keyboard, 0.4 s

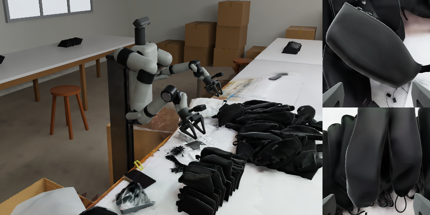R 171 644 1412, 55 70 -45, -64 0 -77, 66. L 366 664 2067, 61 68 -41, -50 -7 -86, 58. Base. Camera 861, 0 34 94, 100 0 0

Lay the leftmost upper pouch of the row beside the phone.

B 21 1 0.1
